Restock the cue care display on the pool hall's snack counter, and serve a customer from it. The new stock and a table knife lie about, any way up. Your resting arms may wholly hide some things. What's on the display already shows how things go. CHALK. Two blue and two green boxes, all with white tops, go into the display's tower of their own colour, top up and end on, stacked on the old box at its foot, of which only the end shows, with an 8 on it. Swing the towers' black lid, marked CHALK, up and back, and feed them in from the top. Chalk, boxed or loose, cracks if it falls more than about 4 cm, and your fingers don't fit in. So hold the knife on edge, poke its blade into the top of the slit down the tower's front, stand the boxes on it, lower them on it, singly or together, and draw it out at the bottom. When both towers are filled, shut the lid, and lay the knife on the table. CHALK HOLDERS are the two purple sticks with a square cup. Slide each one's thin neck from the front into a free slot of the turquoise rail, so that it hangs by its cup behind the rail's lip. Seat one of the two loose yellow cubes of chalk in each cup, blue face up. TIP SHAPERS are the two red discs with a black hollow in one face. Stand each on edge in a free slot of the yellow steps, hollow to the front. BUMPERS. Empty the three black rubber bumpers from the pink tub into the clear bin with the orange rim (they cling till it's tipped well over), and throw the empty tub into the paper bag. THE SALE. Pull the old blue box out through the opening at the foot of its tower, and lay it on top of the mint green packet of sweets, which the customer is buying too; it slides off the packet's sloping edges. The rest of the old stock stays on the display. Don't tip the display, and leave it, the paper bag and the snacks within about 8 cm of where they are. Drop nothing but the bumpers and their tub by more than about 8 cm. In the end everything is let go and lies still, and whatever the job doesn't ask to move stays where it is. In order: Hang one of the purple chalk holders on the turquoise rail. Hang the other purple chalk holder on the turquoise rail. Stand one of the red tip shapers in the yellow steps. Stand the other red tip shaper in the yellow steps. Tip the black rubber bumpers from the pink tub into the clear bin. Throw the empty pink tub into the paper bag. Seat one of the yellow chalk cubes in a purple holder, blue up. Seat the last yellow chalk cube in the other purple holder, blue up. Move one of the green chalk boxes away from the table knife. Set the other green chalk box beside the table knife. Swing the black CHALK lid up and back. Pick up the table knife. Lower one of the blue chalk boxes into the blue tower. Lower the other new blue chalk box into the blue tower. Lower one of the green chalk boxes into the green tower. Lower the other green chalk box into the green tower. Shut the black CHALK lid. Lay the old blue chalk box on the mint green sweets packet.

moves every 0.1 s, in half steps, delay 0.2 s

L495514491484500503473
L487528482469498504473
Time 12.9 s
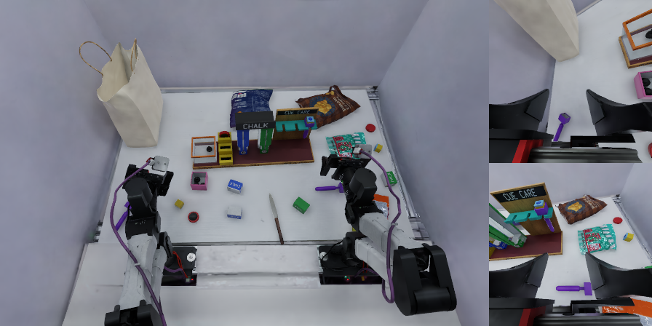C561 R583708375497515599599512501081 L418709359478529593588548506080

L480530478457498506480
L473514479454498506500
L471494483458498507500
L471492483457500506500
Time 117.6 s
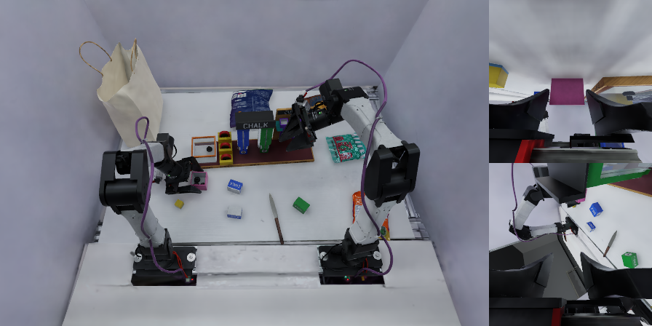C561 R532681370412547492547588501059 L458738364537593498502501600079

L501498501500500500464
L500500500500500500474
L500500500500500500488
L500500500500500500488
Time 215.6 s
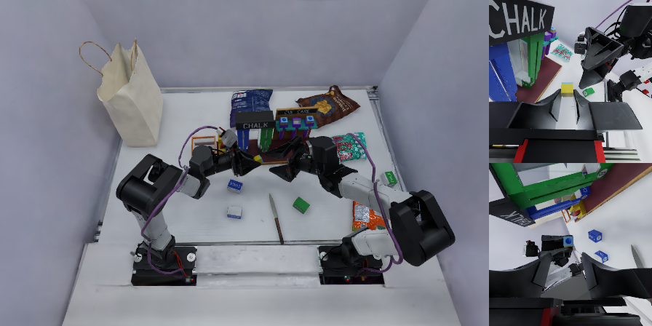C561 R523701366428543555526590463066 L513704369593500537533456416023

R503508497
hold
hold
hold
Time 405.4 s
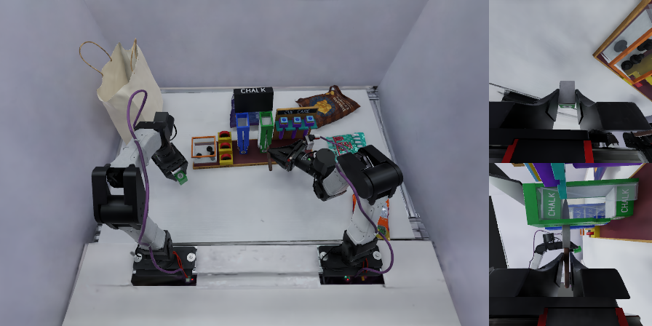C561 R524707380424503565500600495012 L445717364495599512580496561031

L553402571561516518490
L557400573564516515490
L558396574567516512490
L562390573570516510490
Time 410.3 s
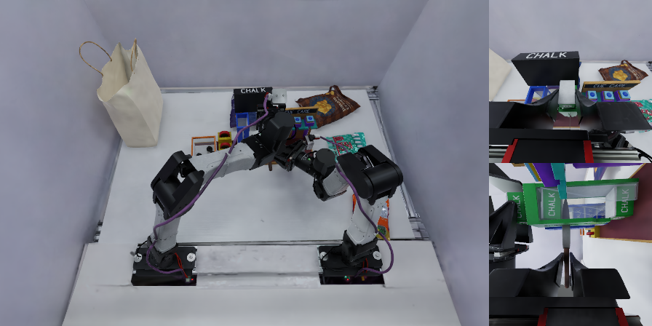C561 R524707380424503565500600495012 L521681403493514599600500507031

L497492497
L497492497
L497494497
L500492497
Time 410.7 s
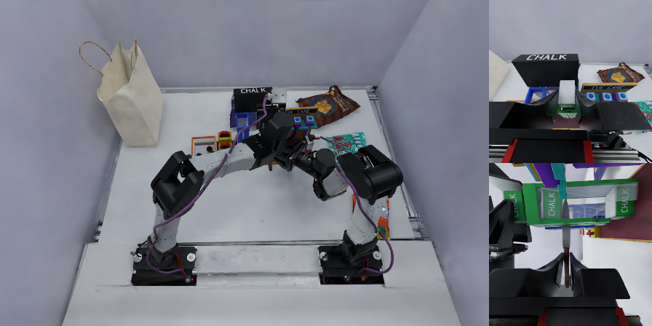C561 R524707380424503565500600495012 L521681403494513599600499506031

L500492497
L500492497
L500492497
L499492499
L499492499
L499492499
L500496497
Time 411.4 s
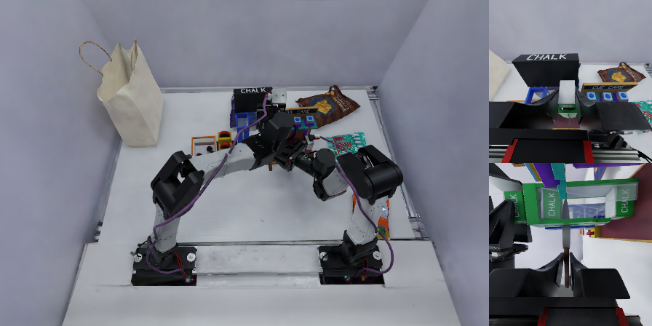C561 R524707380424503565500600495012 L521680403494513599600500506031

hold
hold
hold
hold
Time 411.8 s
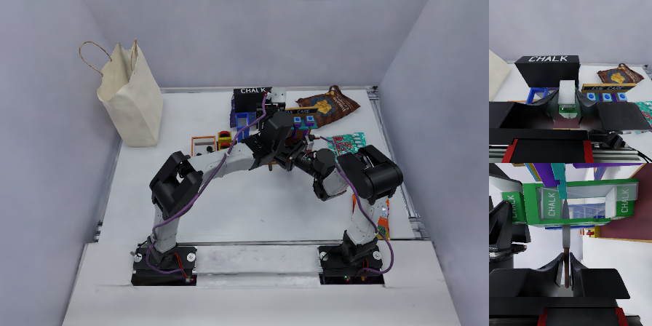C561 R524707380424503565500600495012 L521679403493513599600499507032

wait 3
L500506497
L503508495
L503508495
L502508496
L502508496
L503508497
L503506497
L504502499
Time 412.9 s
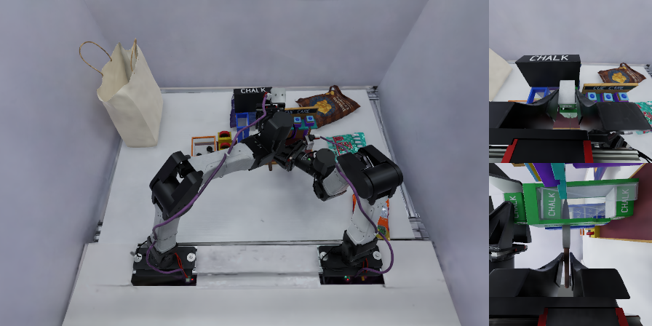C561 R524707380424503565500600495012 L520680403493513599600500507032

L504500499
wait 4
L503506500
L504510502499500501490
L504518502
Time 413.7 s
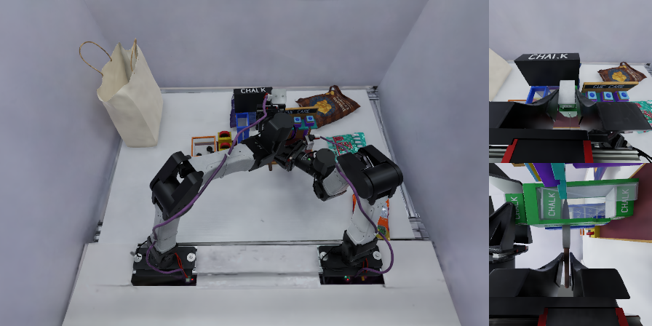C561 R524707380424503565500600495012 L521680403493513599600500507032

L504522502496500504490
L504524502496500504490
L504528502495500507490
L504534502494500508490
L504536502494500508490
L504536502494500508490
L504536502494500508490
L504536502494500508490
L504536502494500508490
L504534502495500507490
L503526500497500505490
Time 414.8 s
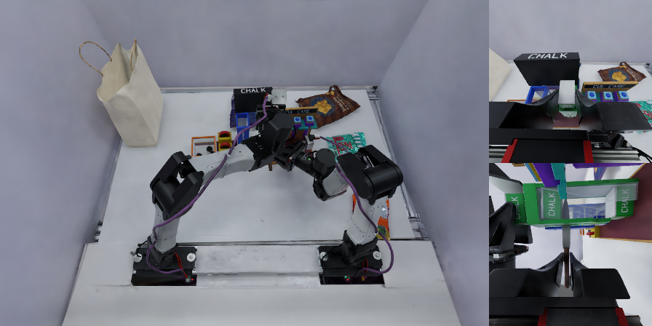C561 R524707380424503565500600495012 L521682403493513599600501507032

L503518500
L500508500
hold
hold
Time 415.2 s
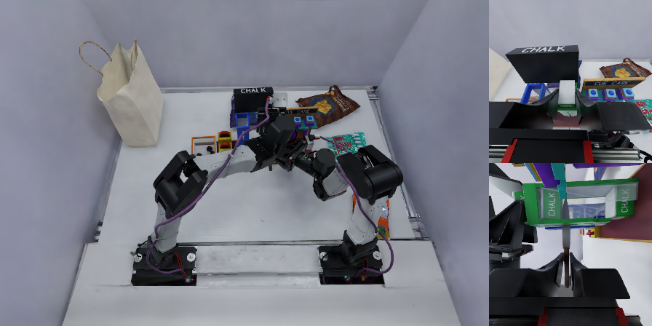C561 R524707380424503565500600495012 L522685403493514599600503507032

hold
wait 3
L500498500500502500522
L500498500500502500522
L500496500500502500519
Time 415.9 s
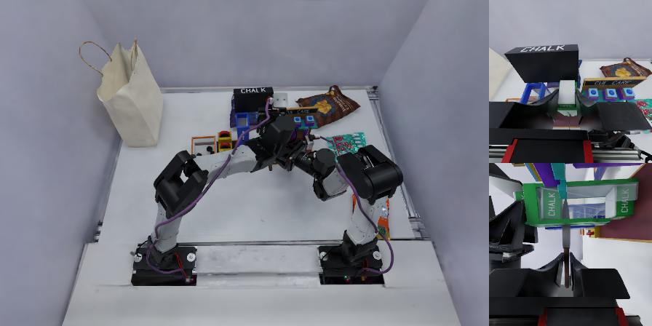C561 R524707380424503565500600495012 L522685403493515599600503507032

L501494499
L503490500
L503492500
L501492501
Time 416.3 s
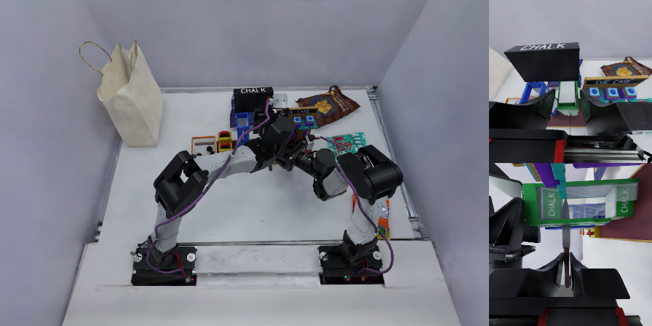C561 R524707380424503565500600495012 L521686403492515599600504507052

L500490500
L500490500
L499490501
L499490501
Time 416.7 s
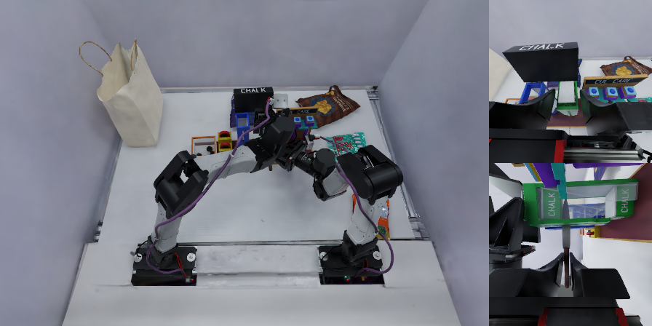C561 R524707380424503565500600495012 L522686403493515599600504506052

L499490501
L499490501
L499490501
L499492501
L499492501
L500492500
L500494500
L500496500
hold
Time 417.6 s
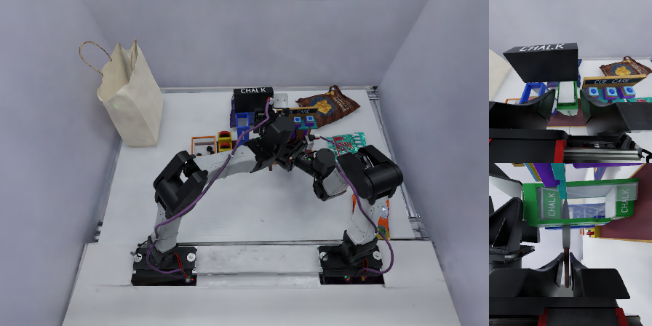C561 R524707380424503565500600495012 L522685403494515599600504506052

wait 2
R501514501492500500490 L498490489499498501500
R501528501486500499490 L496482477
R501544501480500499490 L498468467
R500558503476500500490 L501458462
R500566503473500500490 L502460463
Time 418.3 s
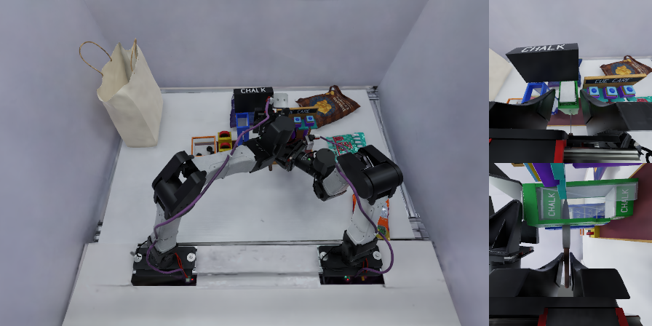C561 R524708380424504565500600494012 L521683401494516599600505505052

R500562503474500501490 L502464469500496497500
R499548493479500500490 L500476482502494496500
R498540480480500502490 L496486490502494496500
R498528464482500500490 L496494498502494496500
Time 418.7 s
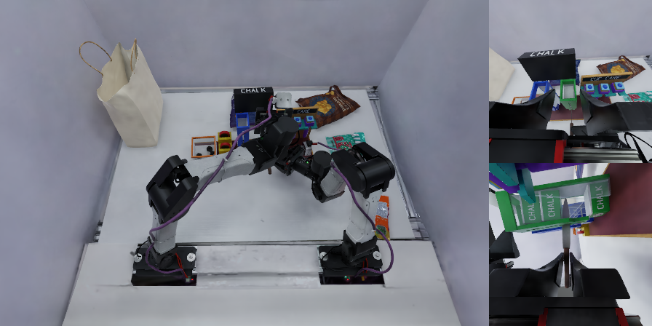C561 R524717380424513564502598482012 L522678396496515599600505503052

R503526452482500500490 L497498500500494497500
R503522444482500500490 L497496500500494497500
R502508448486502502490 L497496500502494496500
R501492459491502502490 L499496499502496496500
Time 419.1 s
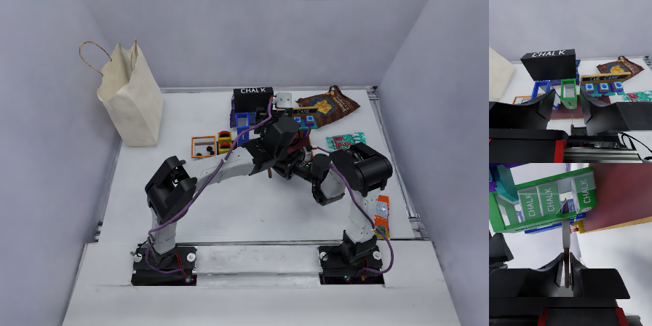C561 R525721375424518562502597475012 L522677396495516599600505504052

R501484465
R500486470
R500490473
R500492473
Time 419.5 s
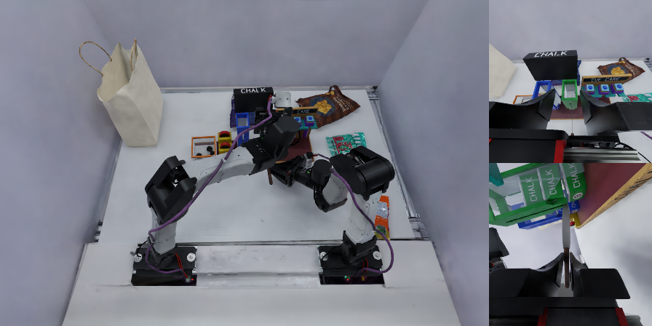C561 R525721370424520562502596472012 L522677396493515599600504506052

R502492472496500501490
R502494472
R500496479
R500502482
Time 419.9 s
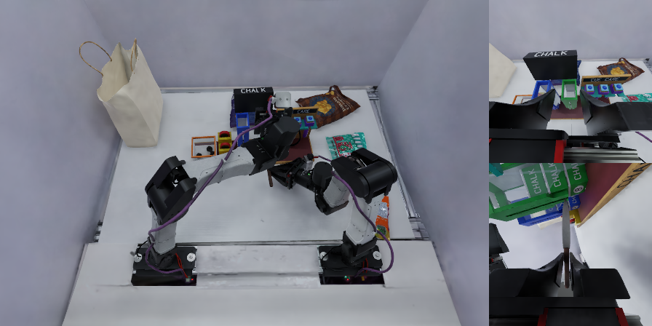C561 R525719368424519562502596473012 L522677395493515599600504506052

R499506484493500501490
R501508486493500501490
R501508486494500500490
R501508486494500500490
R501506489
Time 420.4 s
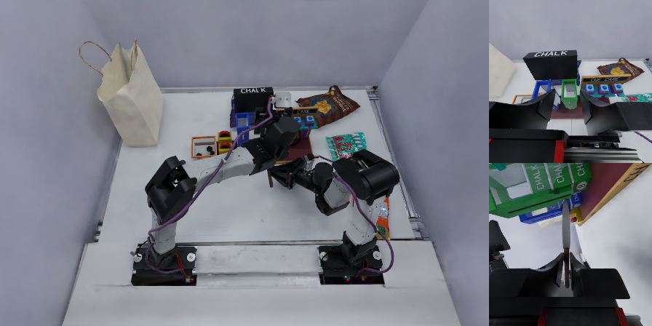C561 R525719367424519562502596473012 L522677395493515599600504506052

R502502493
hold
hold
hold
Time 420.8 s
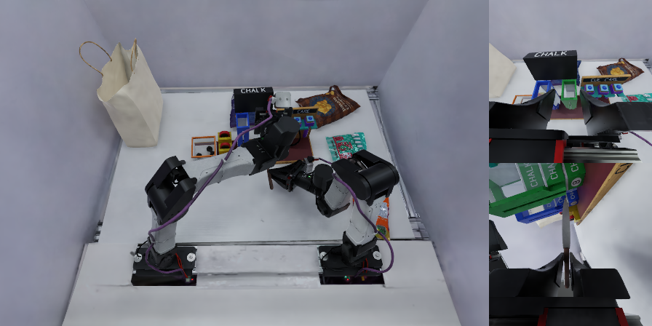C561 R525720366424520561502596470012 L522676395494515599600503506052

hold
hold
hold
hold
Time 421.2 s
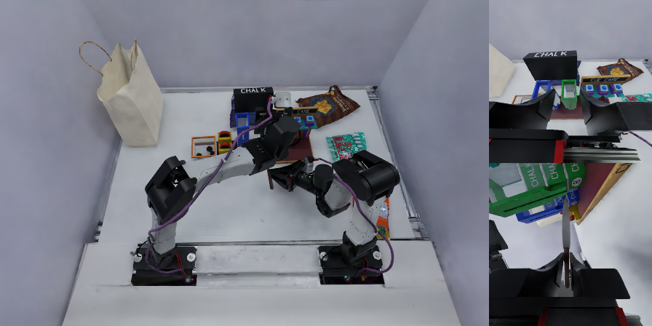C561 R525720366424520561502596471012 L522676395494515599600503506052

L490504495491514505460
L481504490484528509460
L462502488479540513460
L444498485475546517486
L430498493473548521493
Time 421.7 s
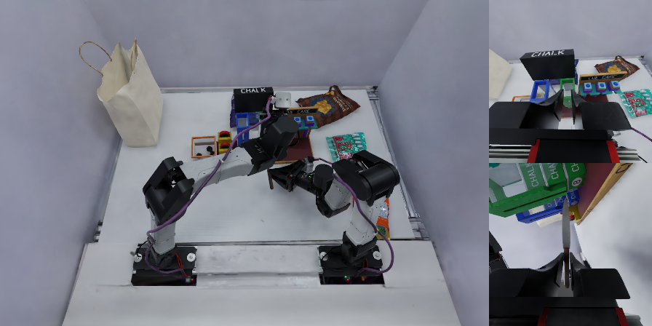C561 R525720366424520561502596471012 L522676393503518598600503496007

L430506493472550525500
L438518494471552531500
L442528492468556534500
L448536496470556535500
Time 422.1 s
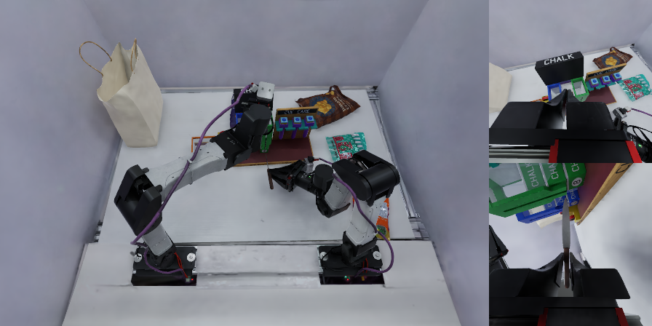C561 R525720366424520561502596471012 L509669394519526595597507478000

L449534500470558532500
L454522503473560527500
L458506507478562520500
L462502518479562513500
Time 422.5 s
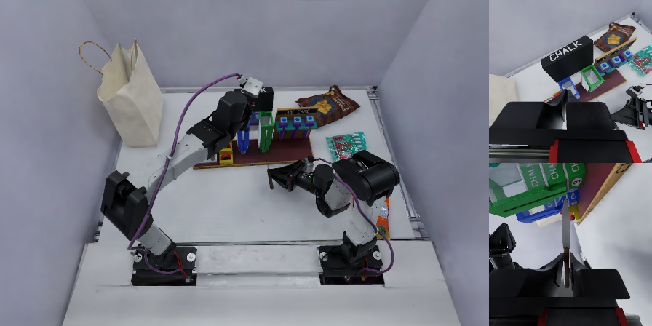C561 R525720366424520561502596471012 L500673397534543584589516456000

L465512523478562509500
L469530541479560503500
L472552549475556499500
L485552532479544497500
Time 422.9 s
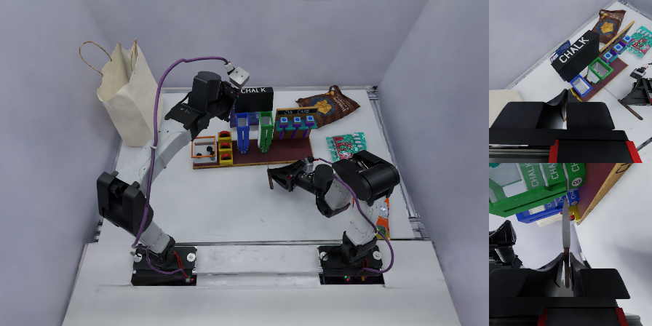C561 R525720366424520561502596471012 L491669403550548572576515437000

L495544531482538492500
L501528528488534489500
L501516537492530485500
L496522541492522488500
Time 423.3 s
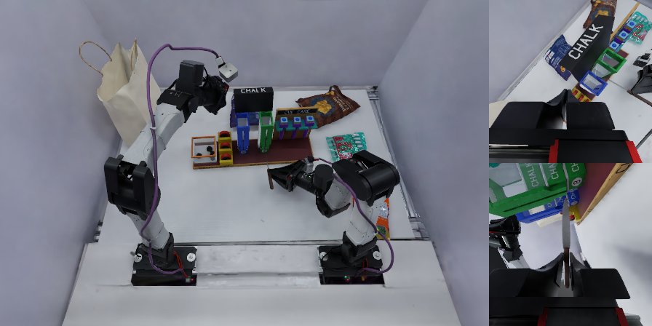C561 R525720366424520561502596471012 L487675410561553559566509425000

L498528531491518490500
L508524525492516491500
L509520519493514493500
L508518515493512493500
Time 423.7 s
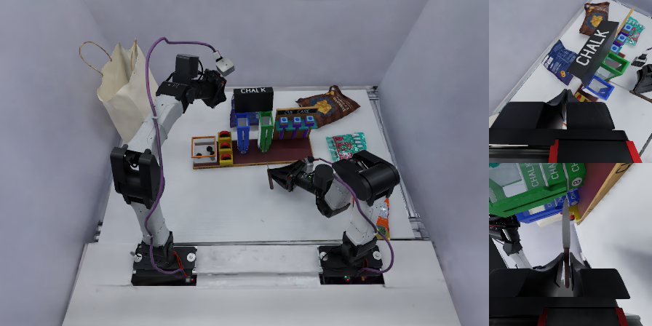C561 R525720366424520561502596471012 L487677417566551555561505421000

L508518512495510494500
L511520509495510494500
L514520509495510494500
L515516511495510494500
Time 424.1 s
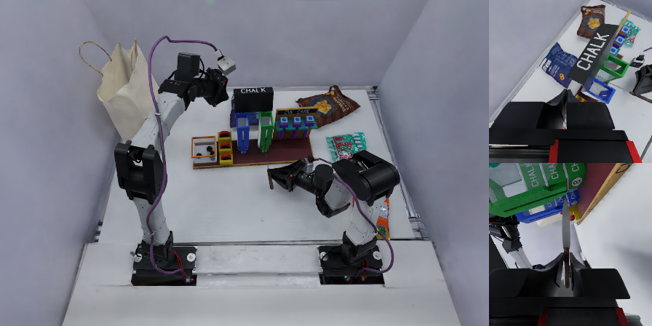C561 R525720366424520561502596471012 L488678418569550553559503420000

L512512511496508496500
L509510508496508496500
L507510502496508496500
L507512502496508496500
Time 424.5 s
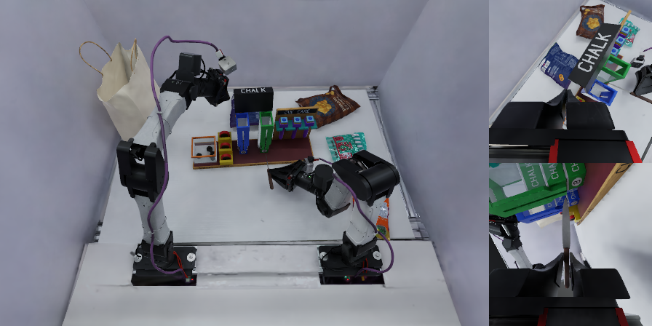C561 R525720366424520561502596471012 L489679420569550552559503419000

L508512500496508496500
L507512502496508496500
L504512502497506497500
L501508501
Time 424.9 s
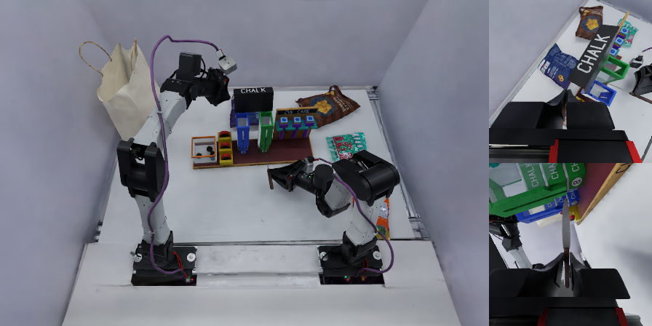C561 R525720366424520561502596471012 L490679420571549550557501418000

hold
L496498501
L494498502
L494498502
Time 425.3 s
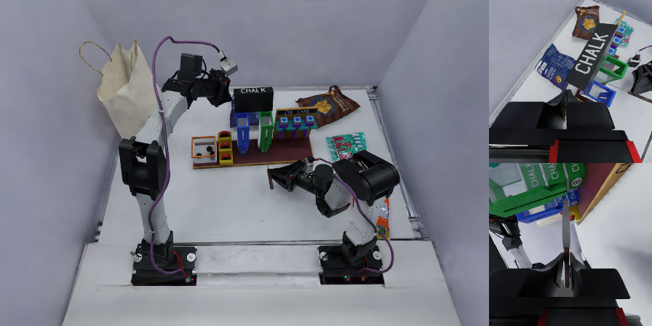C561 R525720366424520561502596471012 L491680419573549548555500417000

L496498501
hold
hold
hold
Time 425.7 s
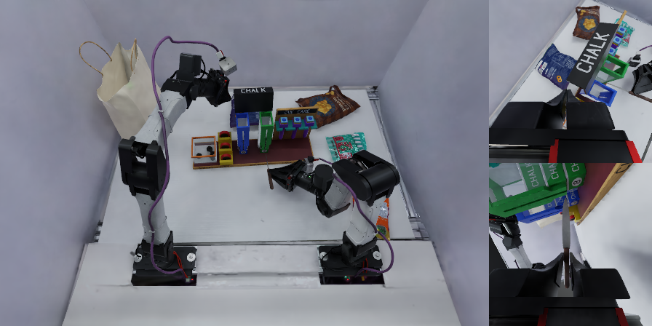C561 R525720366424520561502596471012 L490680420572549549556500417000

L518500502
L538498506500496500500
L548498497
L550498490499496501500
L541492474
L526484463499496499500
L526480445
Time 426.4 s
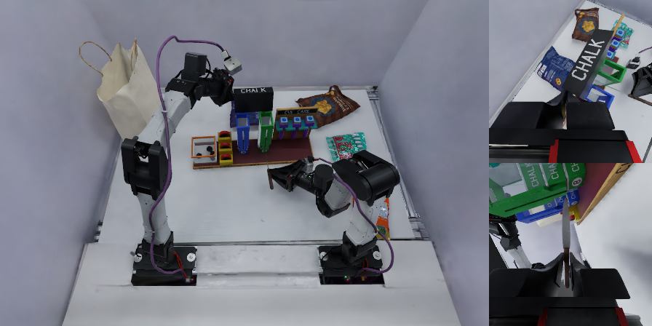C561 R525720366424520561502596471012 L494680420572549550556502417000

L527478428
L527472422
L526470424
L528474429503500495500
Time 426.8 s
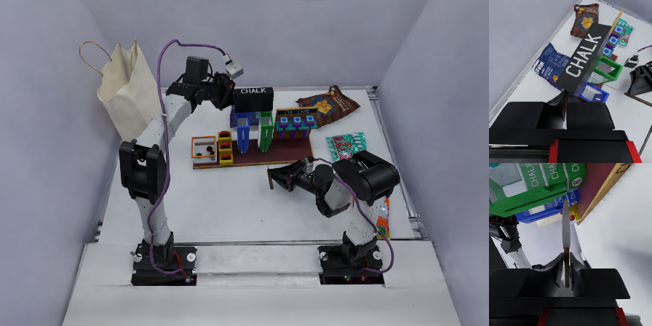C561 R525720366424520561502596471012 L494680414571551550557501418000

L528476435505500493500
L530490441505500493500
L530504441502502493500
L530520444499504493500
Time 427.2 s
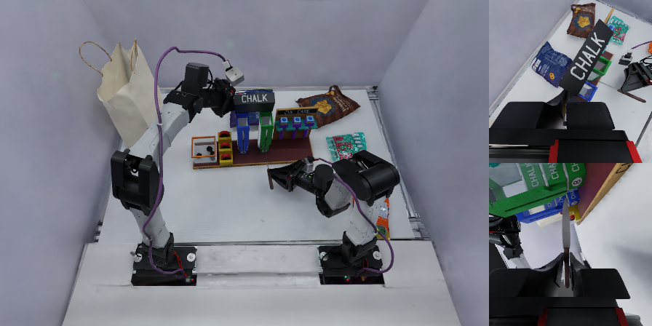C561 R525720366424520561502596471012 L494679407570550552558503419000

L529532448496504493500
L527538455493504495500
L519534464495502497500
L510520469495502497500
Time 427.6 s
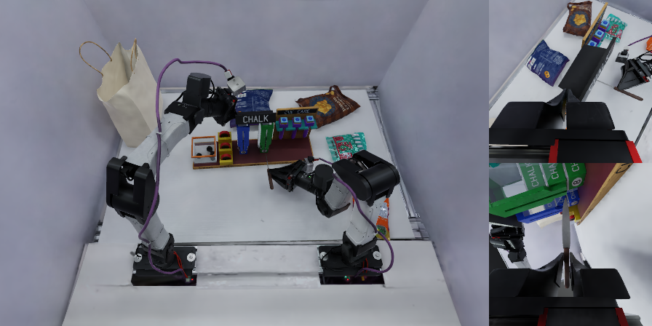C561 R525720366424520561502596471012 L497685400571550550557502418000

L506524465489502499500
L494502460487502501500
L482482452486502502500
L473454455490500501500
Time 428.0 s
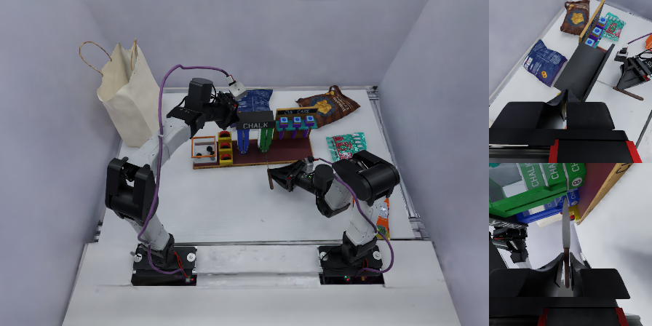C561 R525720366424520561502596471012 L497685400571549550556503417000

L470426460497500497500
L476428476
L483446481
L494474481
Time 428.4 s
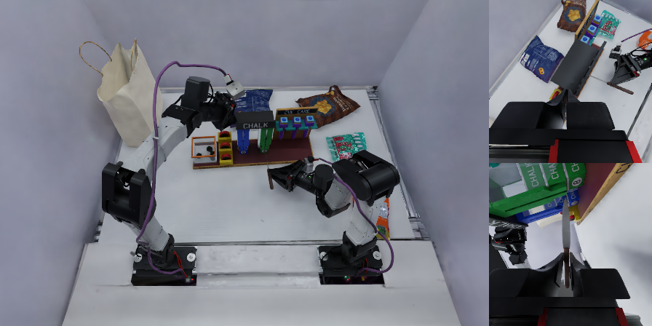C561 R525720366424520561502596471012 L494679396571550549556501417000

L498492483
L498492486
L499490487
L498490489
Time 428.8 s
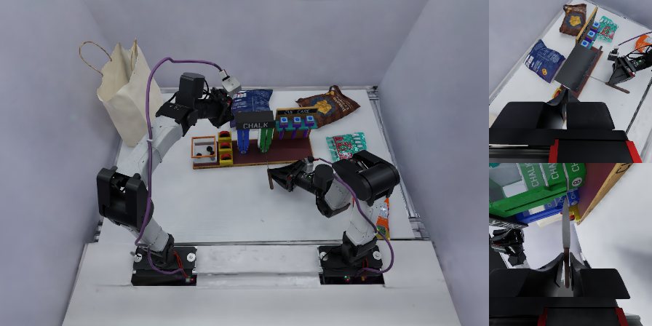C561 R525720366424520561502596471012 L493677395572549549556500417000

L499488490
L500488494
L500494497
hold
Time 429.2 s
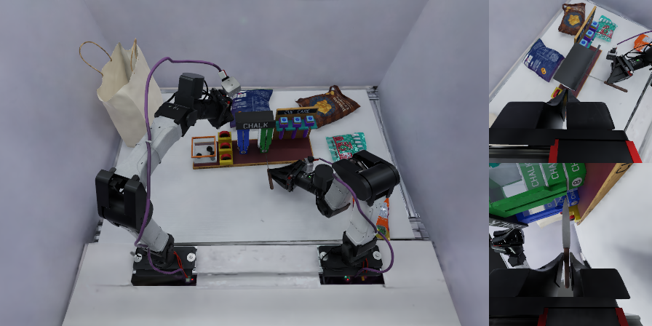C561 R525720366424520561502596471012 L493675394572549549556500417000

L501504501
hold
L501504501
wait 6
R503518489499506484490
R508536476499510469490
R503546465503510455490
